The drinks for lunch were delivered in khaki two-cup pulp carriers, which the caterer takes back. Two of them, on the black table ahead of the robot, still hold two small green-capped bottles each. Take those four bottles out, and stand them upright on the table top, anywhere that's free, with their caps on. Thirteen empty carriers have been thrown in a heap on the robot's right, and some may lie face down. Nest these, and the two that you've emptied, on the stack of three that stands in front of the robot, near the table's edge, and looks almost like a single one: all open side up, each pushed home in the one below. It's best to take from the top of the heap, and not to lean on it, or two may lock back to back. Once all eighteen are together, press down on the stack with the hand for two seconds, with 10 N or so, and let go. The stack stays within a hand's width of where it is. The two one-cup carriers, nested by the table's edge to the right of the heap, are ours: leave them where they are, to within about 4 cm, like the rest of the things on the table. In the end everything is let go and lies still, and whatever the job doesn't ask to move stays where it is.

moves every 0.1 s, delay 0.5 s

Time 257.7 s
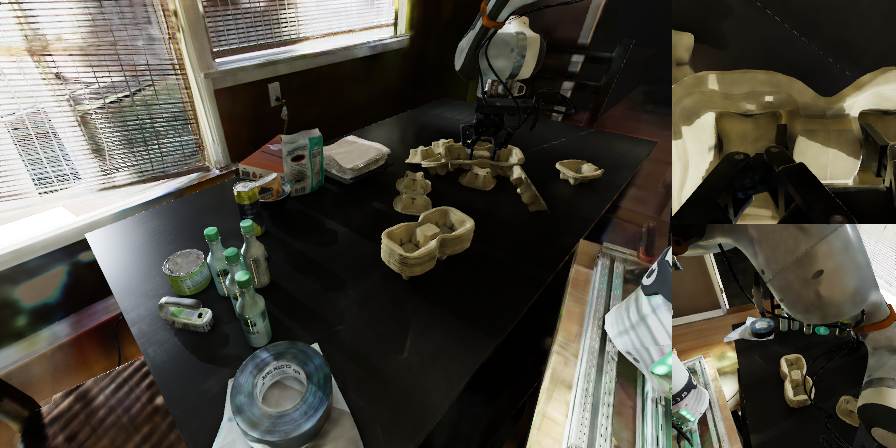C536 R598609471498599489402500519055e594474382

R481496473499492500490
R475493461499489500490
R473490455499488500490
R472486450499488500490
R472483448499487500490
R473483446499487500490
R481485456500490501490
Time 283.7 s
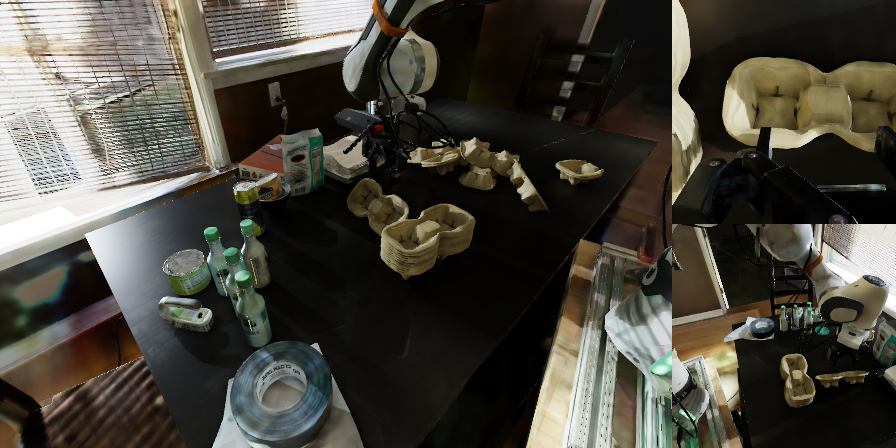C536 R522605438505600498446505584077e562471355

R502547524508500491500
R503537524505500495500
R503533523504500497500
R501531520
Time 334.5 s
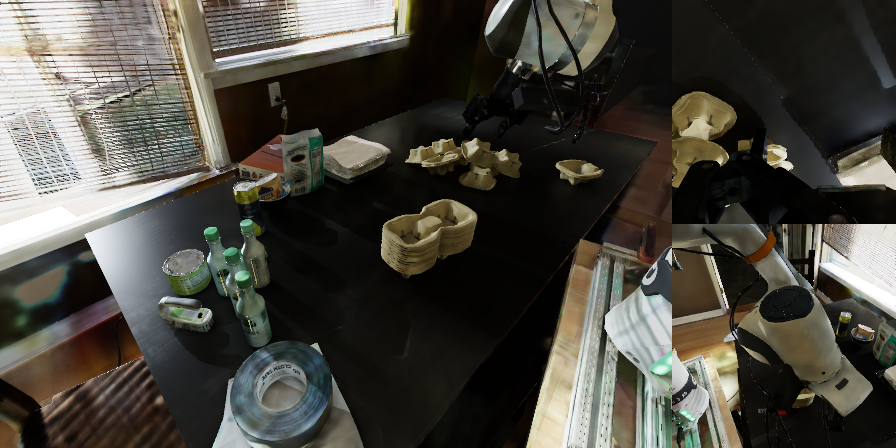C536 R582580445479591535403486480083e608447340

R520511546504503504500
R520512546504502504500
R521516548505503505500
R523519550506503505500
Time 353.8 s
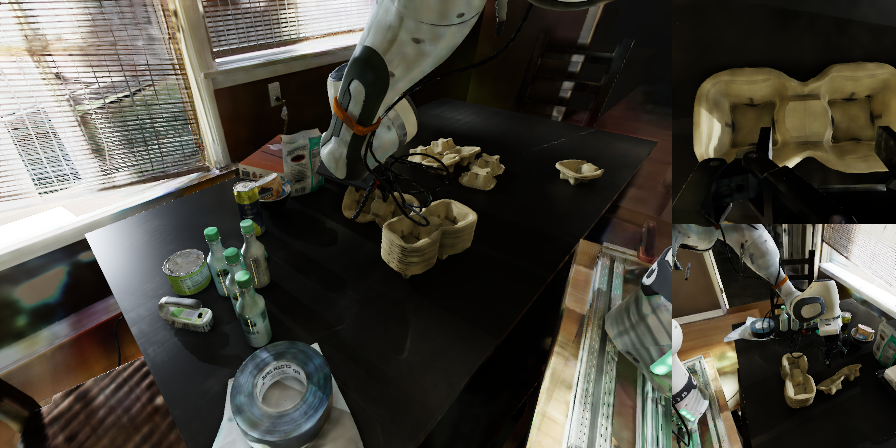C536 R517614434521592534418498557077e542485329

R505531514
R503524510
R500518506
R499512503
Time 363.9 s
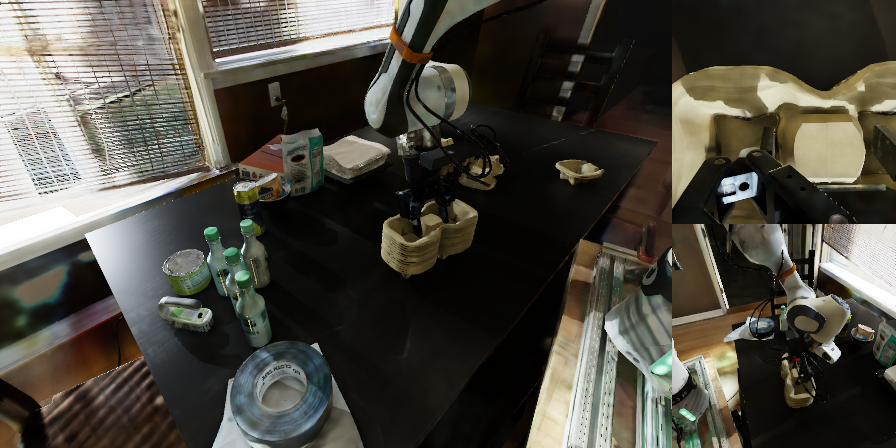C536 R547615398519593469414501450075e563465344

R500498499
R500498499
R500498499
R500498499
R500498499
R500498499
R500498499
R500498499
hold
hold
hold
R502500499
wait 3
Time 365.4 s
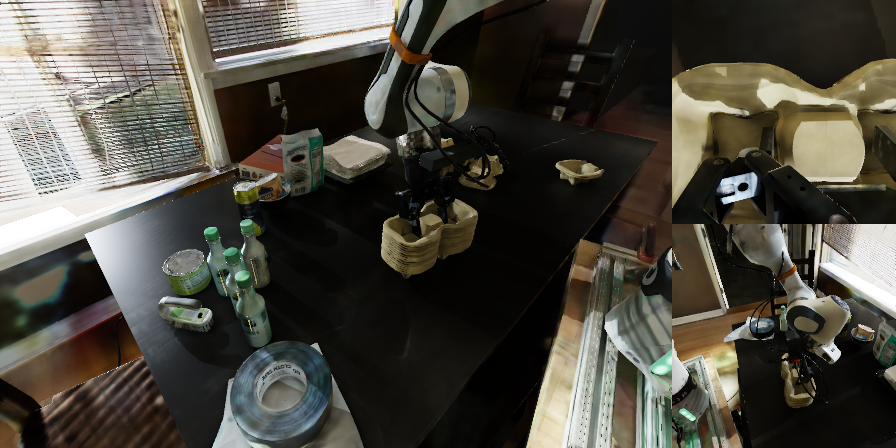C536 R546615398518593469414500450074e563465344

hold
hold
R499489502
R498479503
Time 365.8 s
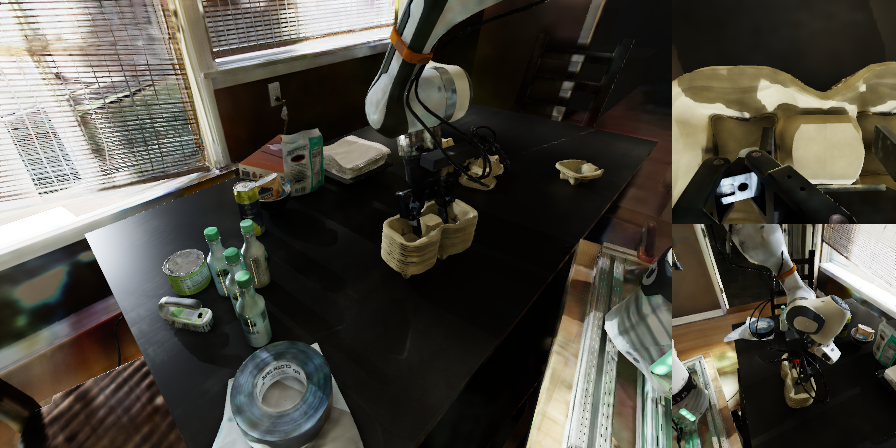C536 R546615398518593468414500450074e564465344

R499462510502500500509
R500448514502499501509
R503449521504499502507
R506455527505500503500
R510464532506500503500
R510477523504500501500
R511484526504499501500
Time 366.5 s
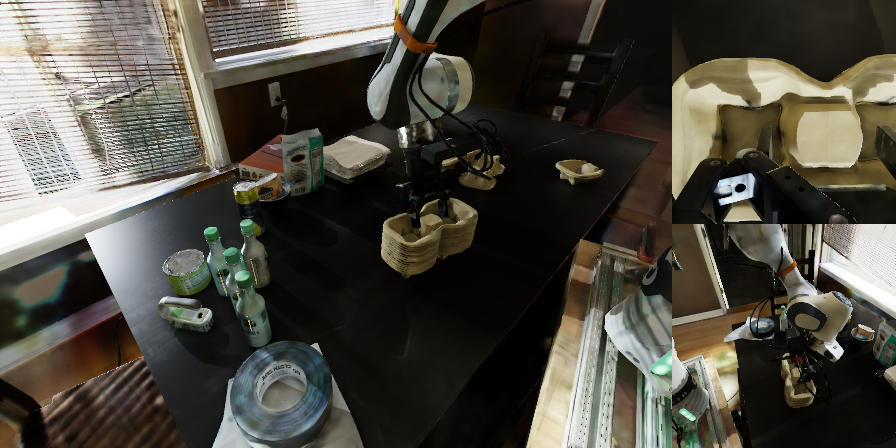C536 R546608402517594471414500449083e568462343

R511489533505498501500
R512489542506497501500
R510491538505497501500
R510492542506497501500
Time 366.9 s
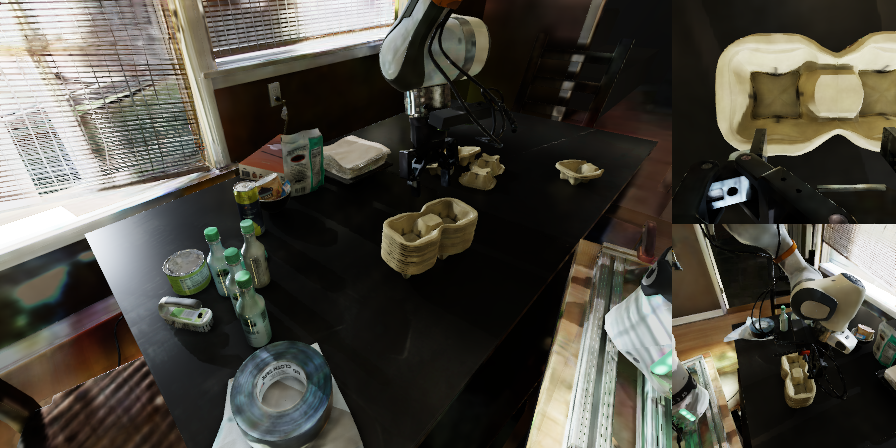C536 R547597411511596476414498450083e576456343

R509494546508497502500
R510495551509497502500
R507497542507497502500
R506500544507498502500e491510516
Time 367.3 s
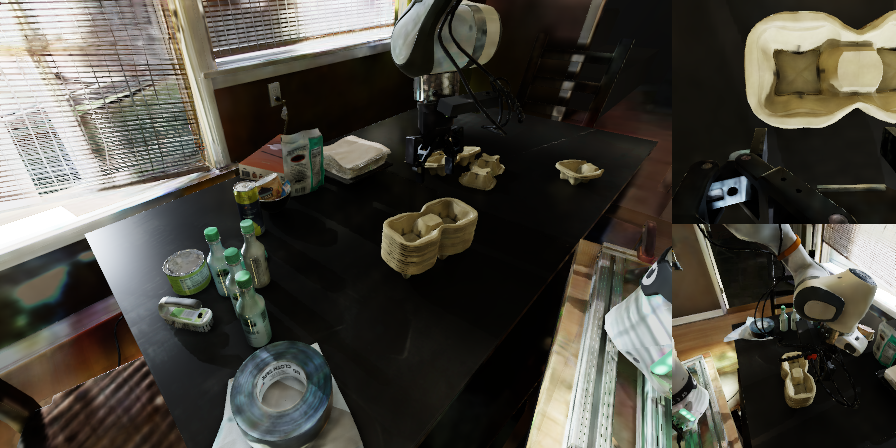C536 R551593420507598481413496450083e579455344

R505503547507498502500
R506504552508497503500
R504506543506497502500
R504507545506498502500
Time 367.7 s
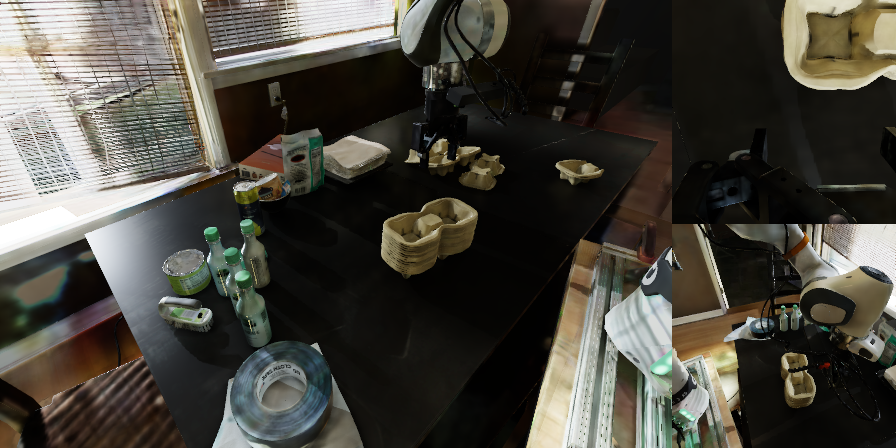C536 R555590432502599488414496449083e581455347

R503507547507498502500
R503508552507497502500
R502508544506497501500
R503509546506497501500
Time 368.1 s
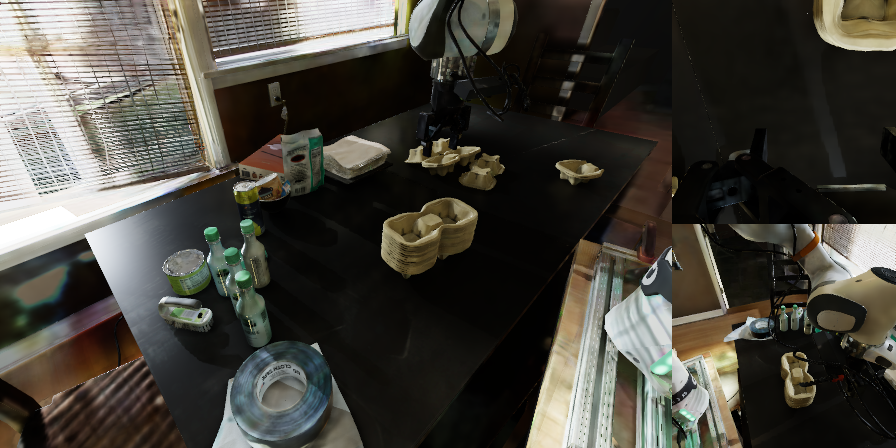C536 R558589442498600495415496448083e581456350

R502509548506497502500
R503509553507497503500
R502510545506498502500
R503511546506498502500
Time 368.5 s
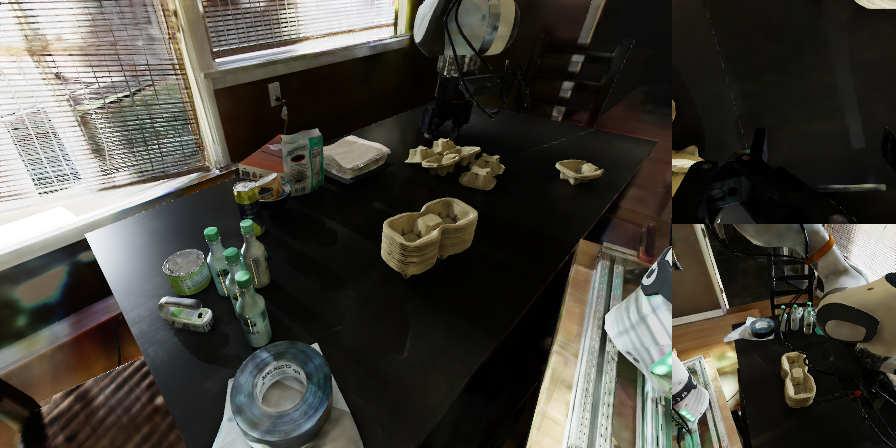C536 R562588455493600503415496447083e580459355

R502512548506497502500
R502513553507497503500
R500513545506497502500
R501516546506497502500
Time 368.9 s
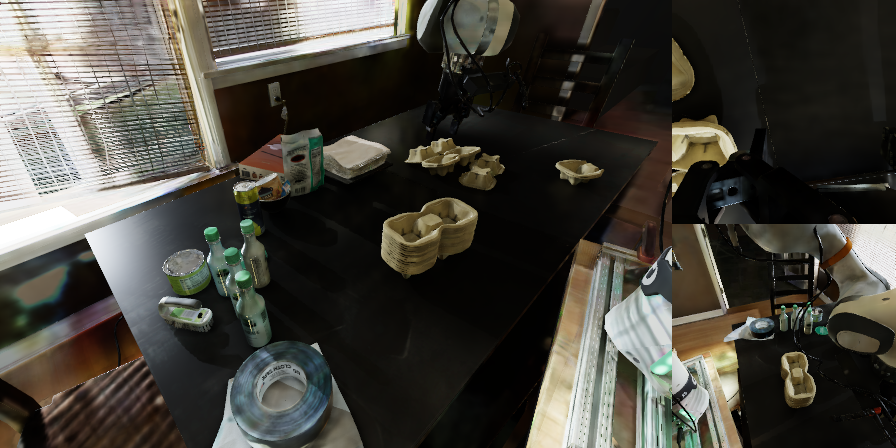C536 R565588467489599509416496446083e580462360

R500519548507497502500
R501520553508497503500
R499520544506497503500e501529532
R500523545506497503500e503531534
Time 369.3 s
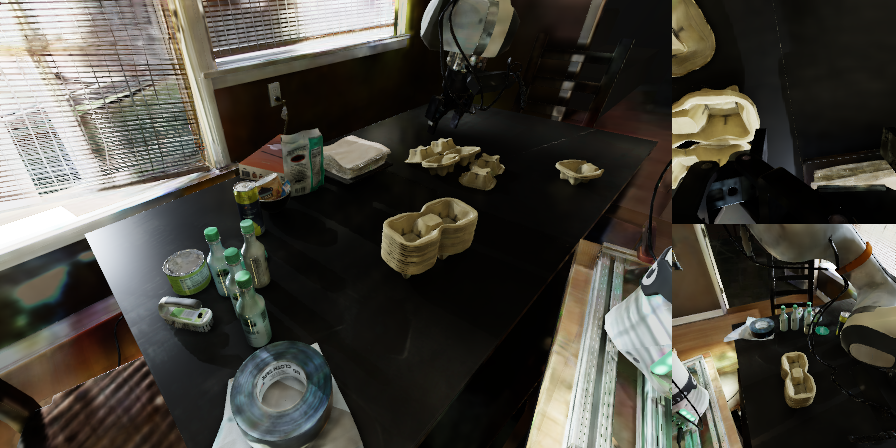C536 R568588479485598516416496445083e580466366

R500525547507497503500
R500527552508497504500
R498526543506497503500
R498529542506497503500
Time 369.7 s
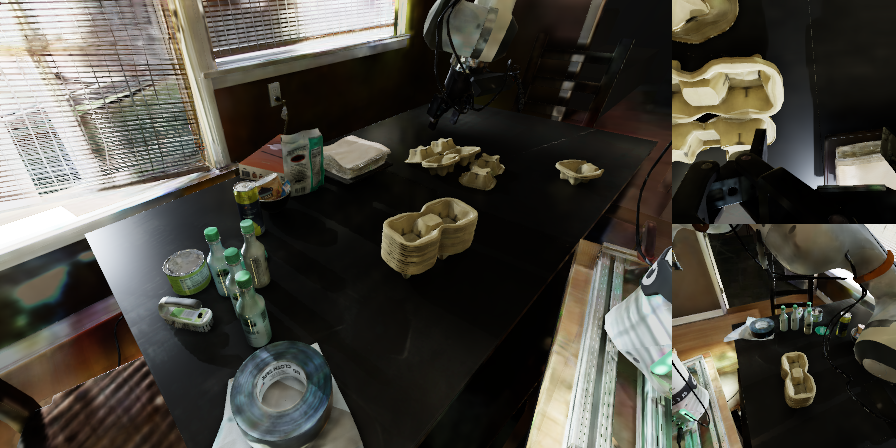C536 R571590490482596523417498444083e581471373

R497529540506497503500
R495529539506497503500
R495528536505497503500
R494526532504498503500
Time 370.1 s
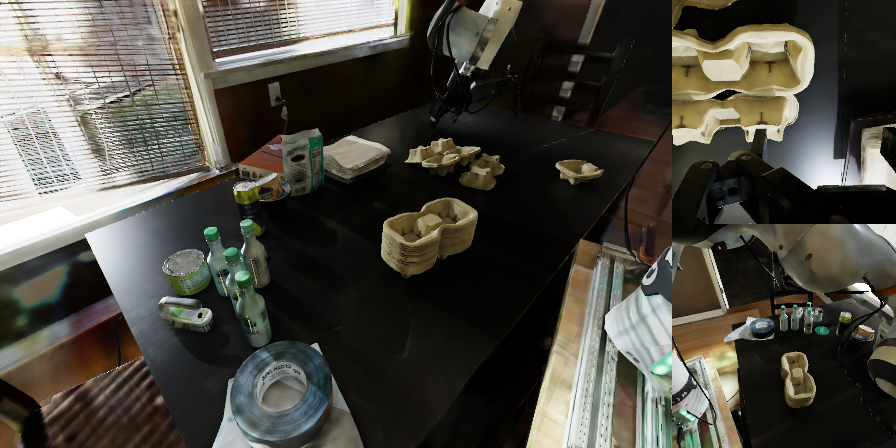C536 R574593500479593529417498444083e583476379

R492522524503498502500
R492520521503498502500
R491519518503498502500
R491519517503498502500
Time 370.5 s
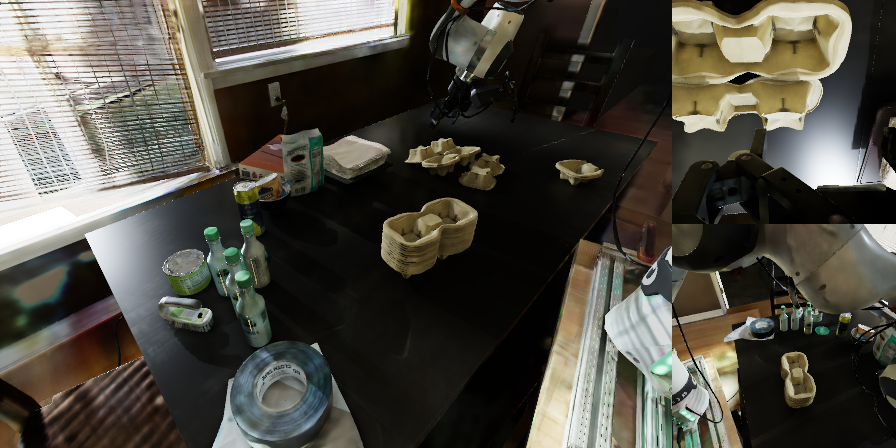C536 R576597509476591533418499443083e585482385

R491520516502498501500
R492520515502497501500
R492520515502497501500
R491519514502498501500
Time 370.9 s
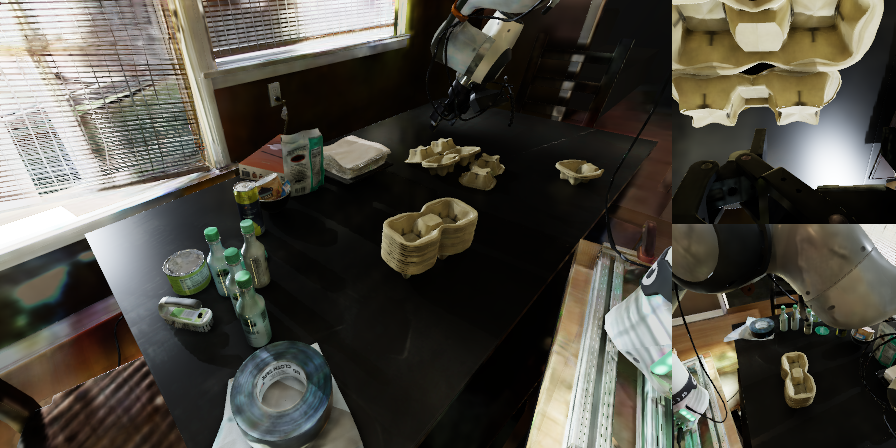C536 R577600514474590536418499443083e587487389

R491518512
R490517509
R489516507
R490515506
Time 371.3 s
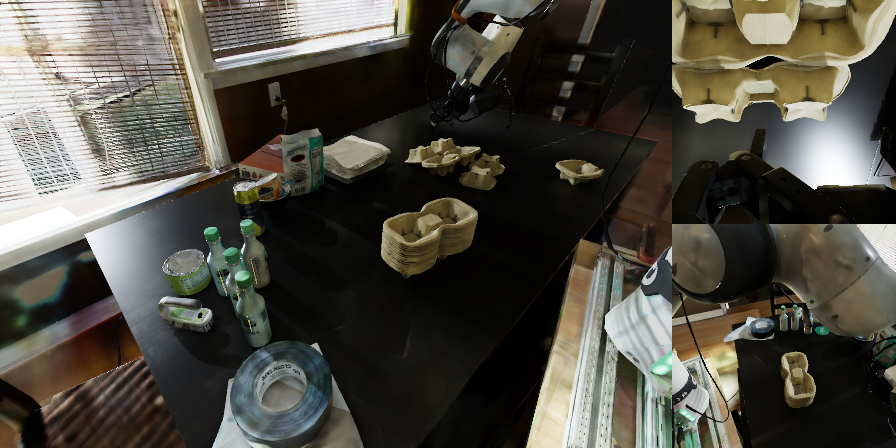C536 R578601518473589538418500442083e588489391

R490514506
R490514505
R492513505
R495510504
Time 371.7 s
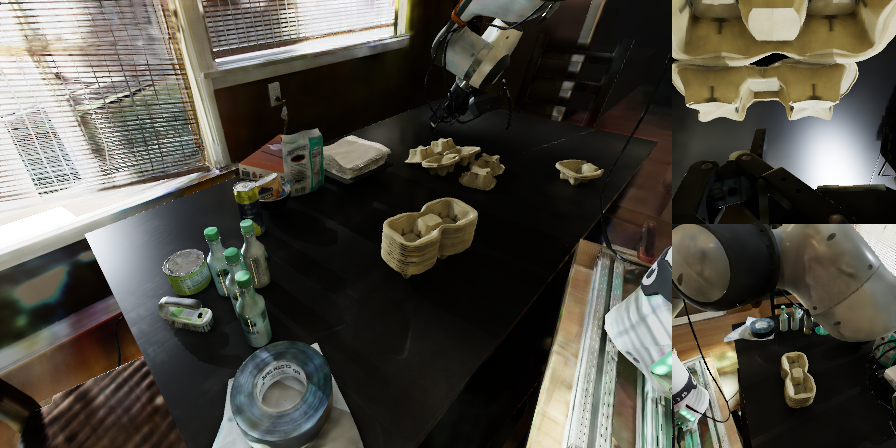C536 R578602519473588539418500443083e588491392

R498505503
R500500502
R500497501
R500496499
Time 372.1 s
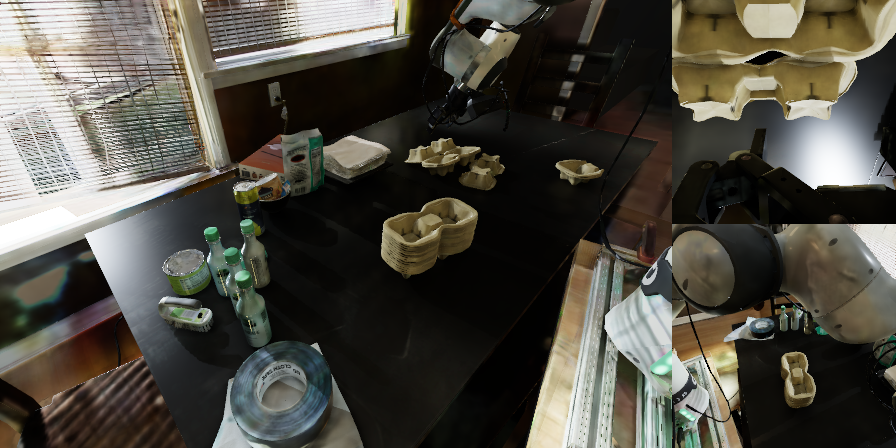C536 R576604520472588538419500442083e588493393

R500498498
R500499497
R500499497
R500499497
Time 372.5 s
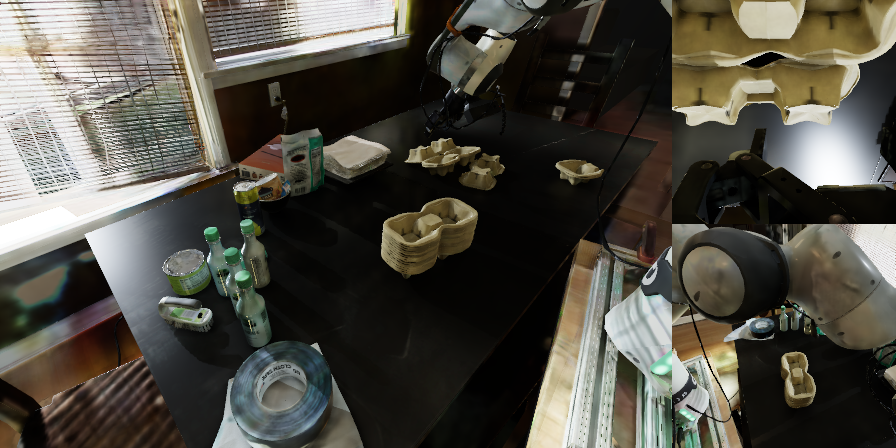C536 R576606521472588539419500441083e587495394

R500499497
R500499497
R500499497
R500499497
R500499497
R500499497
R500499497
R500499497
R499499497
R499499497
R499499498
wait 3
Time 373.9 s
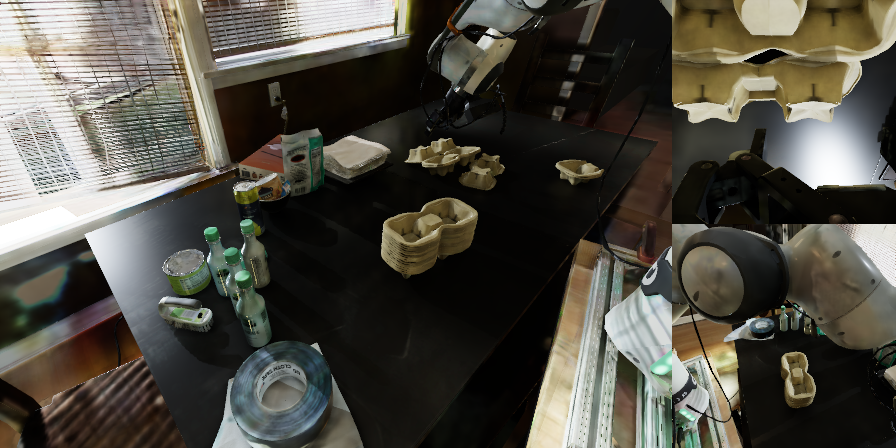C536 R576606521472588539419500441083e588495394

hold
R497509503
R494516507
R490529513
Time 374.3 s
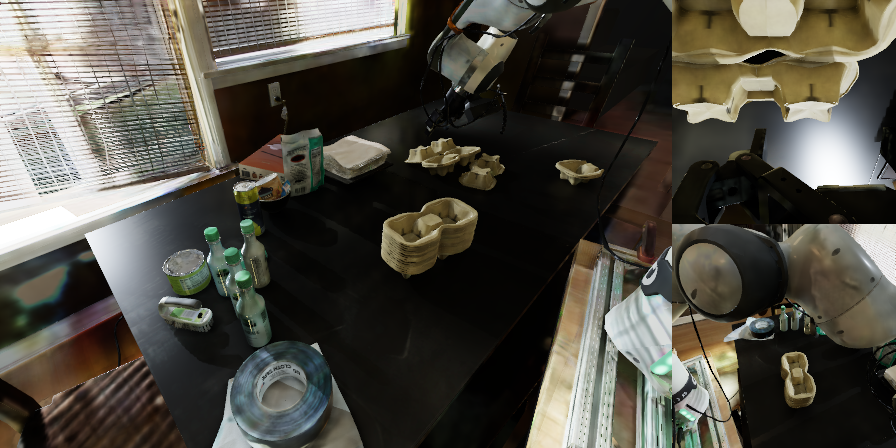C536 R575605520472588539419500441083e588495393

R487540520499500500500
R490536523
R490538526
R490538528
R491535528
R492533527
R493530525
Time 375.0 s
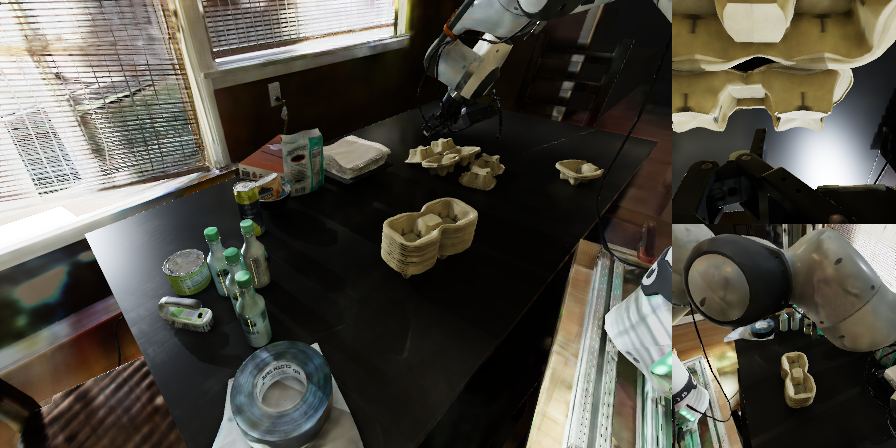C536 R572612521471588537420499440083e587499395

R494527523
R496521519
R498515516
R499511513
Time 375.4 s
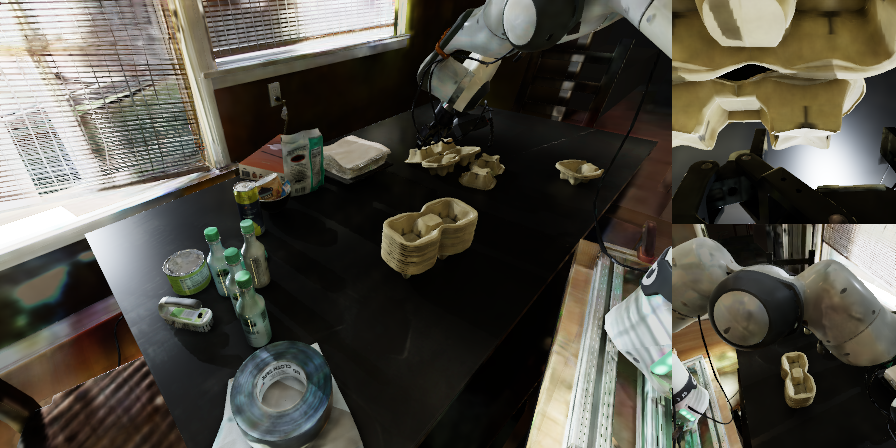C536 R569620524471588537420499440083e586509398

R500508511
R501507510500500499460
R501508509500500499460
R501506509500500499460
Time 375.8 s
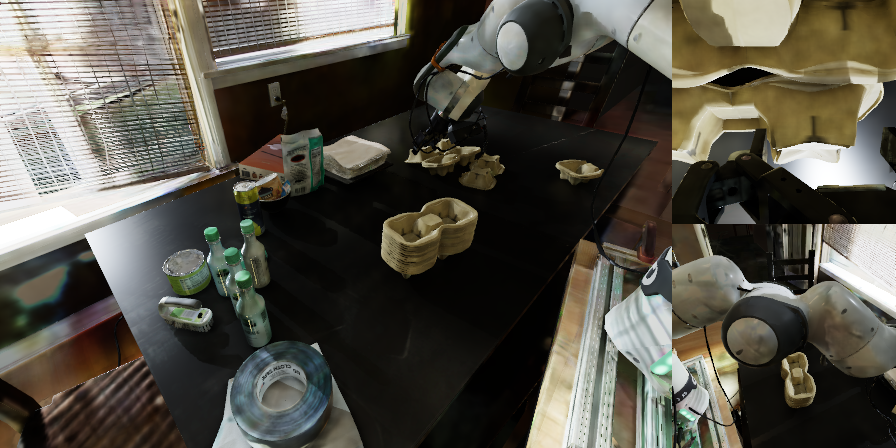C536 R568625527471588538419498441083e586516399

R498502509501500500460
R496498508501500500460
R496497506501500500460
R494492507501500500460
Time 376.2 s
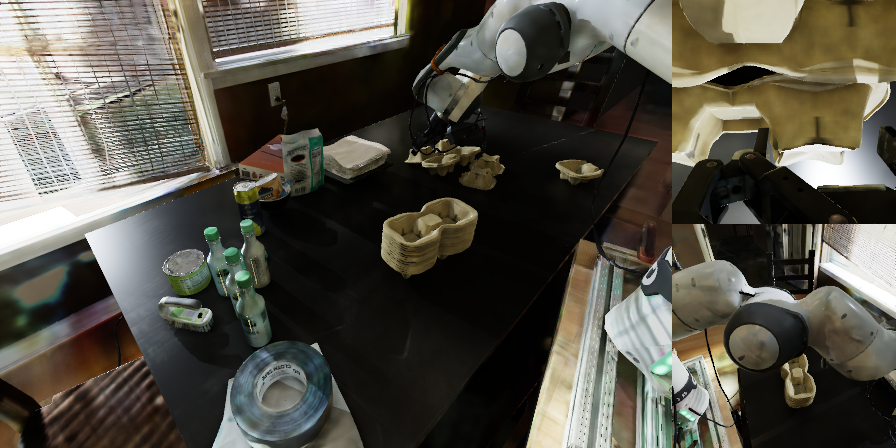C536 R568626528471588537419498441075e587518400

R492488510
R494476508
R496467506
R498460502
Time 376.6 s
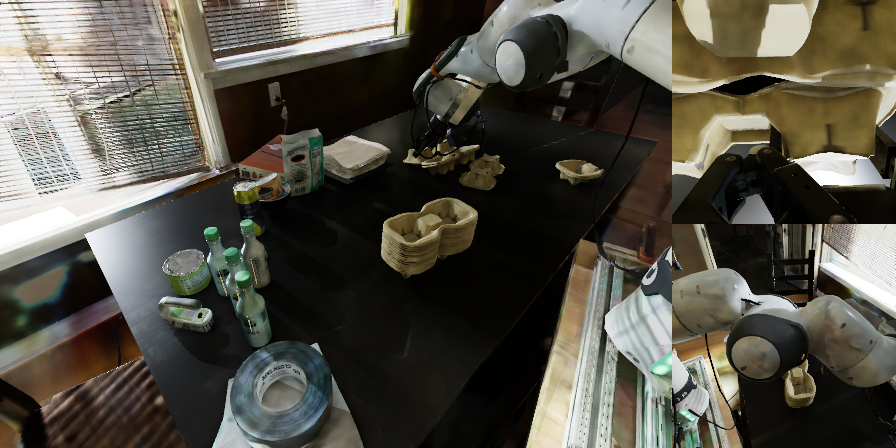C536 R568628530471588537419498441063e588522400

R499454498
R499451494
R500451491
R502465487
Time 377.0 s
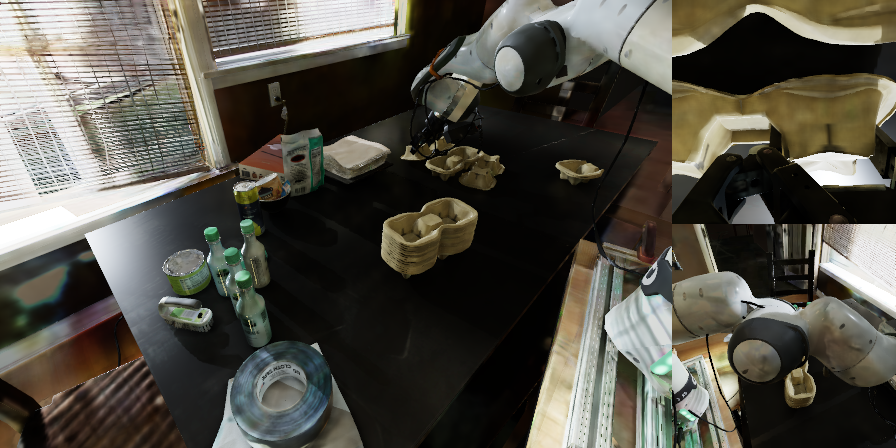C536 R566624533471588538419499441063e588522400

R503478485
R503489483
R503495484
R502496485
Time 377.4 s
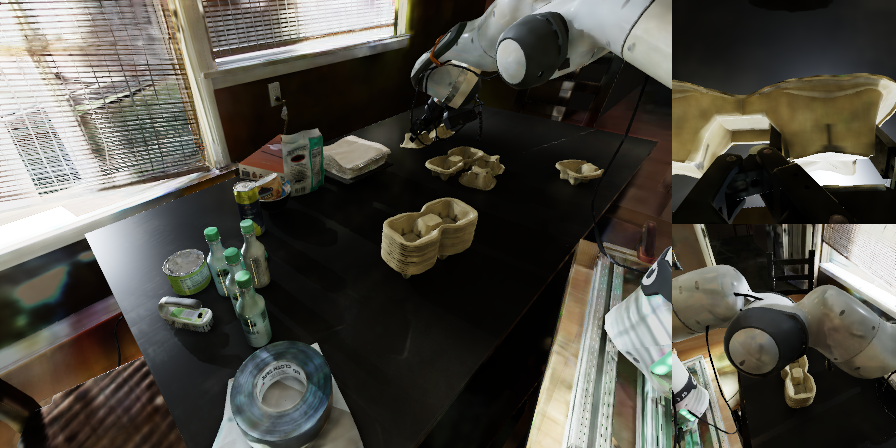C536 R565614536471587539419500441063e588519400

R502494486
R503494487
R506498487
R509506488
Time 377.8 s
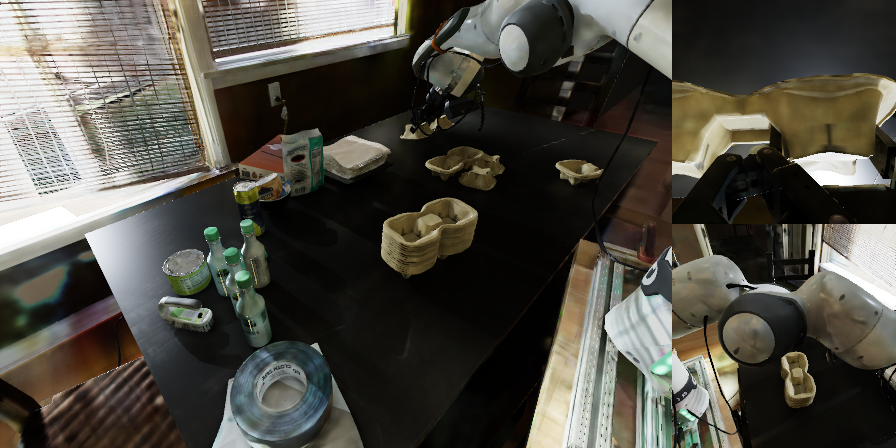C536 R565609536471587539419499441063e587514399

R511513489497501499490
R510515491
R506513495
R502506500
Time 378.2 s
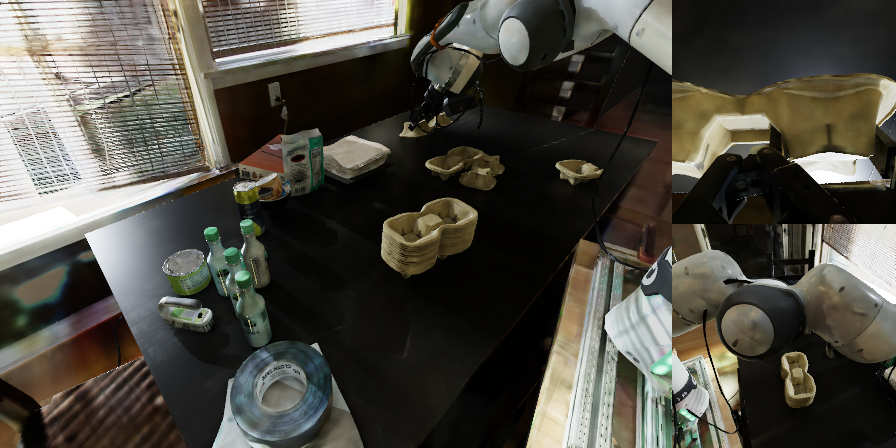C536 R563605535470587539420500440063e586512399

R499501503
R498498505
R498498505
R498498505
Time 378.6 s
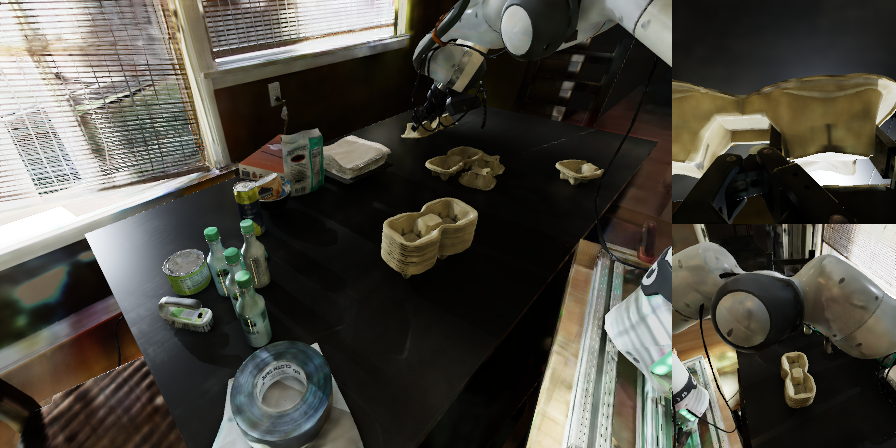C536 R566607532471588537419498441063e586509398

R497499505
R498499504
R498500503
R499502502
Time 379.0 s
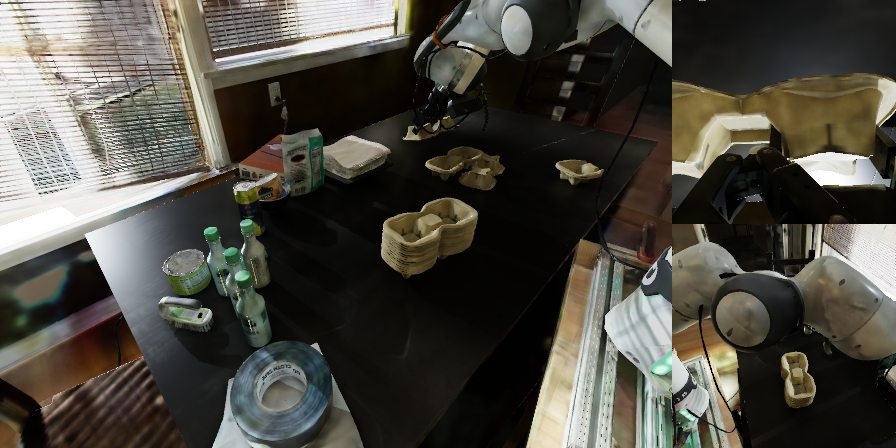C536 R567607531472589537419499441063e586509398

R499502502
R500503502
R500503502
R500503501
R500502501
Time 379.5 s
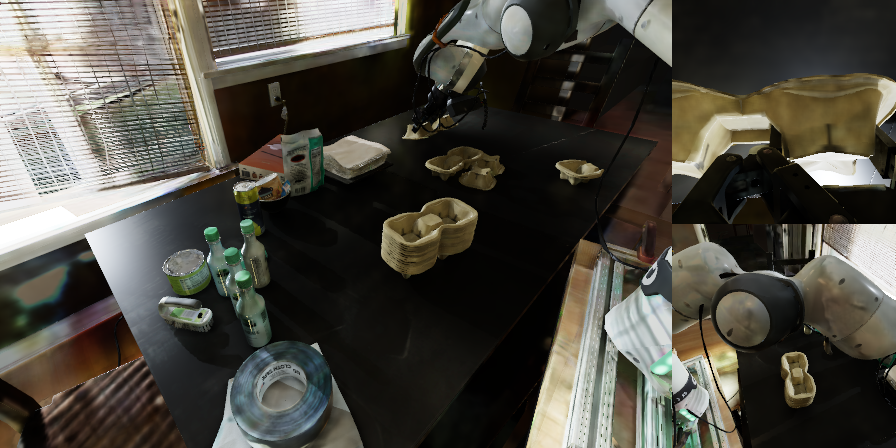C536 R566606532471588537419499441063e586509398

hold
hold
hold
hold
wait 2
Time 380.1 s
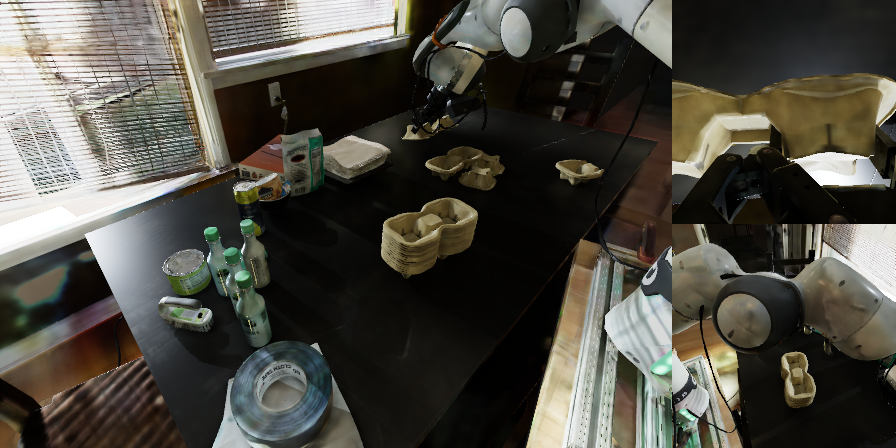C536 R566607532472588537419499441063e586509398

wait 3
R495493494497502502490
R491486489494505504490
R484476477489508506490
R477466465483511508490
R473461455479513508490
R474460447477514507490
R477466442477514506490
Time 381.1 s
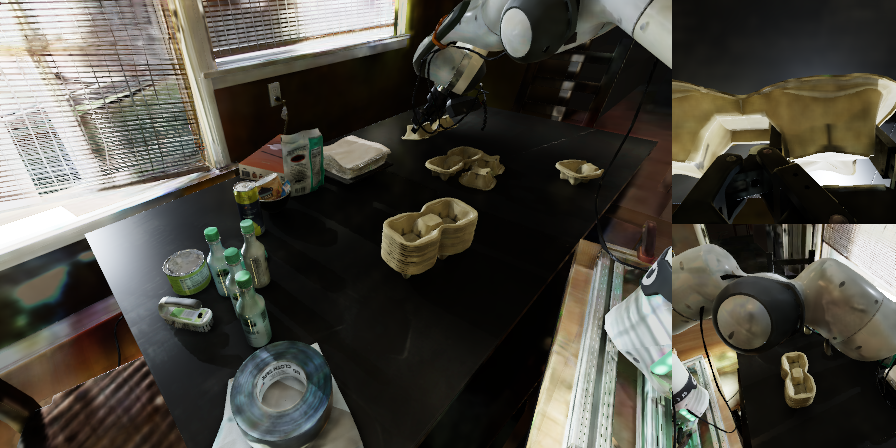C536 R566607533471588538418498443063e586509398

R480473440477514505490
R488482448481511503490
R489486448481511502490
R488488446480511501490
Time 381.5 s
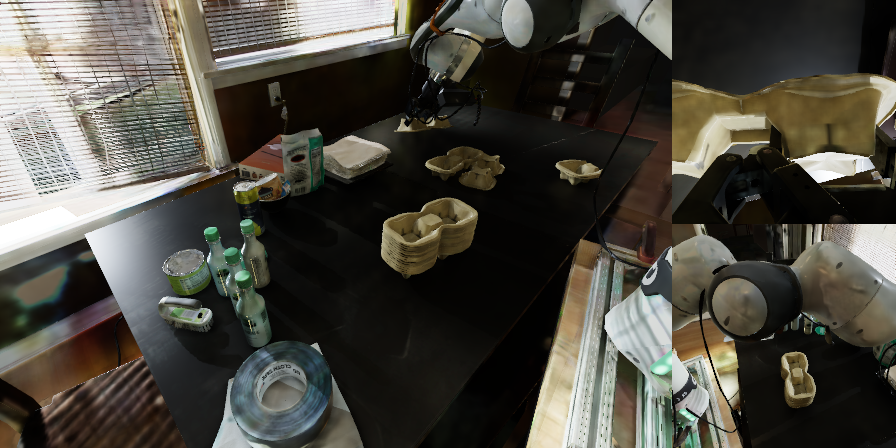C536 R556598527466590528413481454063e584503395

R491489451482509500490
R487489449482510500490
R485490446481511500490
R488492450482510500490
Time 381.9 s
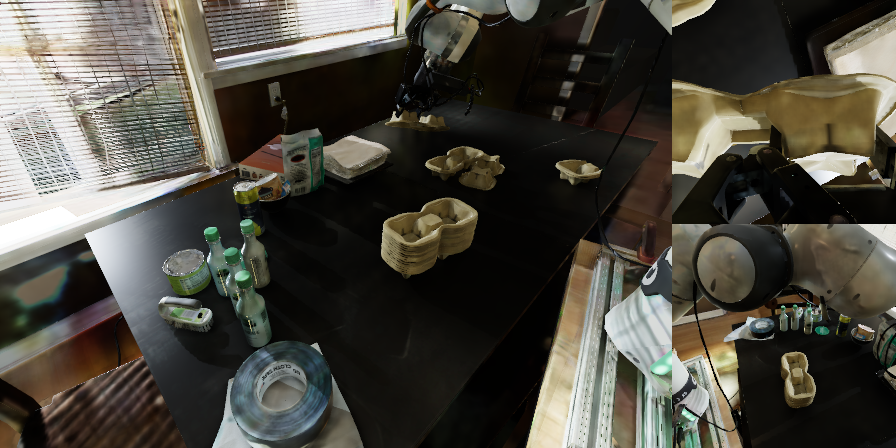C536 R548591516462591517410468470063e581496391

R487493448482510500490
R486494446481511500490
R488494449482510499490
R486494447481510499490
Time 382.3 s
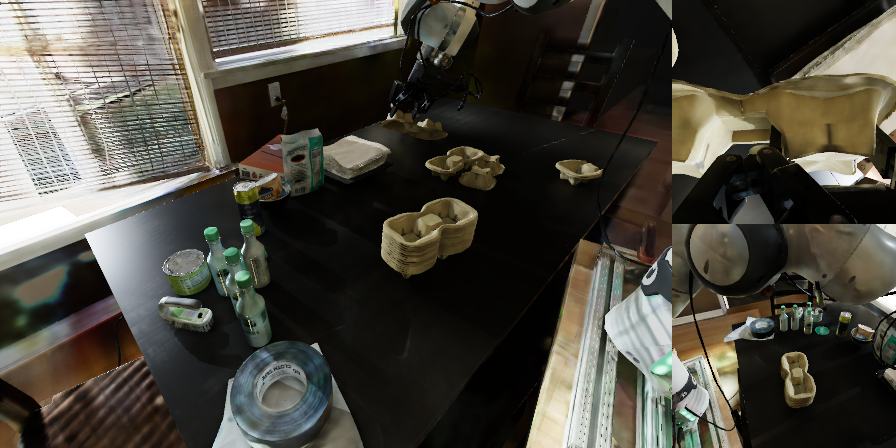C536 R543589508461592508409463482063e580492389

R484494445480511498490
R488494450482510498490
R487496449481510497490e499481486
R486497447480511497490e499483488
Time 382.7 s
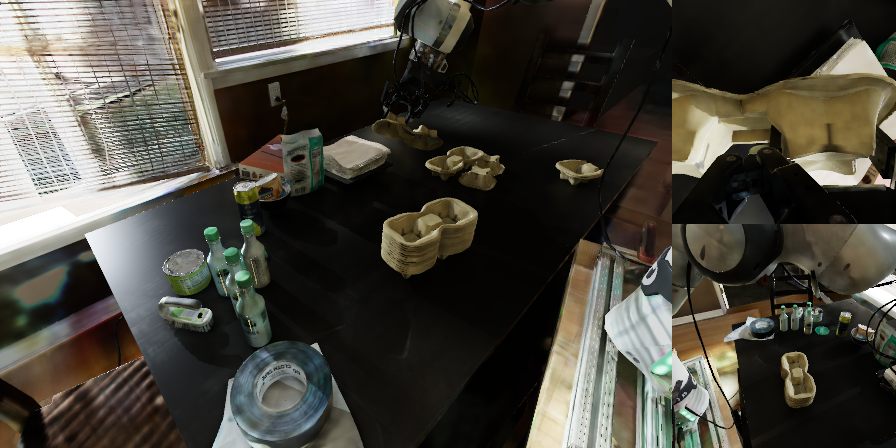C536 R535589496459591497409459500063e577489386

R490497454483509497490
R489499453481510497490
R487501450479511496490
R484506447478512496490
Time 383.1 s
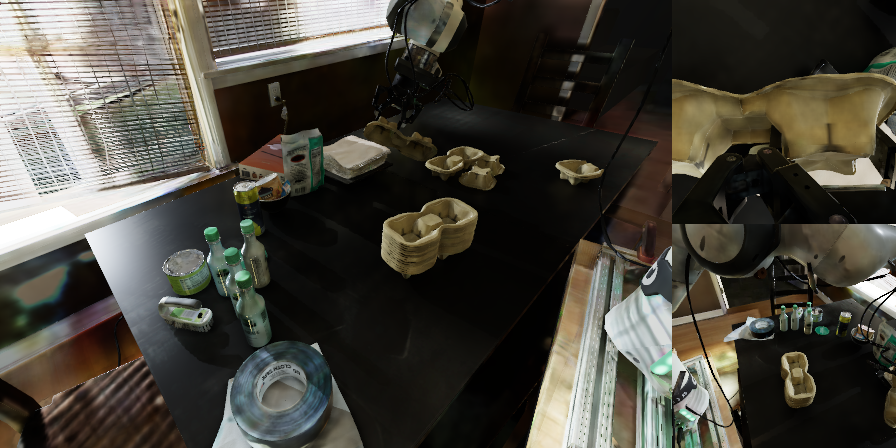C536 R528589486458590487410460515063e575487384

R482510447479511495490
R483512452482509496490
R484518455482509496490
R484524458481510495490
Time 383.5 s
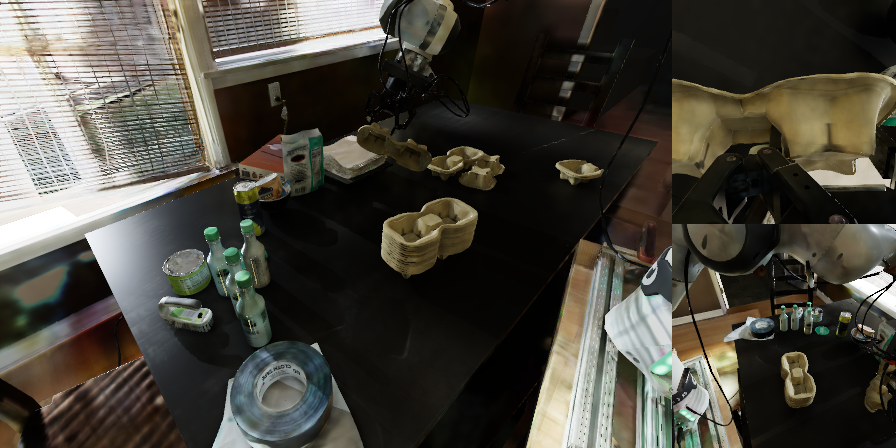C536 R522591478458588479411464529063e574487383

R487523463482510496490
R487527465480511495490
R486530466479511494490
R488522474482509495490
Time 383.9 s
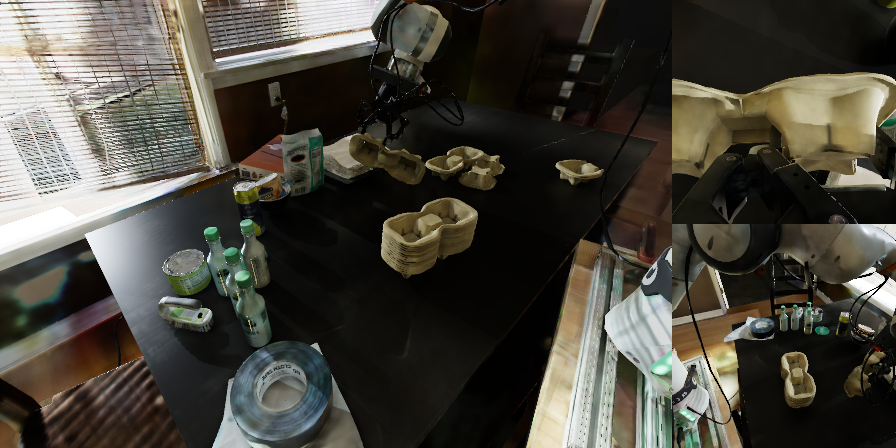C536 R515595465458585467414475544063e572488382

R488524479486507496490
R488526482488505497490
R492528486491504499490
R494530490493502500490
